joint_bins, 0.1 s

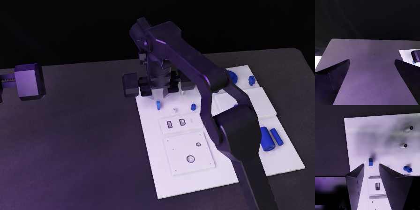R joints 23 137 127 -69 4 20, 470 -60 62, 19 1 -98, 5 -100 0, 28. L joints 1 69 74 -44 -1 -1, 348 254 287, 78 2 -62, 3 -100 0, 86. Camera -106 -10 735, 63 -5 -78, -10 -100 -1

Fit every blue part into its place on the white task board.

128 129 126 130 128 128 91 128 128 128 128 128 128 255
